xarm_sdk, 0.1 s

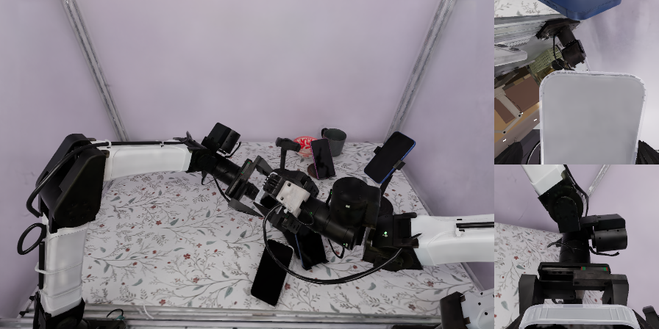R 210 -26 274, 65 75 -9, 67 -51 54, 76. L 242 -30 216, -49 -84 -22, 69 -53 49, 94. Camera -174 4 668, 76 3 -64, 2 -100 -2
right.set_servo_cartesian([210.1, -25.8, 273.5, 99.5, -57.1, 131.2])
right.set_gripper_position(684)
left.set_servo_cartesian([242.0, -30.4, 215.9, 114.4, 57.4, -9.3])
left.set_gripper_position(849)

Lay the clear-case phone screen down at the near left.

right.set_servo_cartesian([208.8, -24.4, 274.4, 99.5, -57.2, 131.3])
right.set_gripper_position(544)
left.set_servo_cartesian([237.5, -36.7, 225.8, 112.5, 55.0, -10.4])
left.set_gripper_position(847)
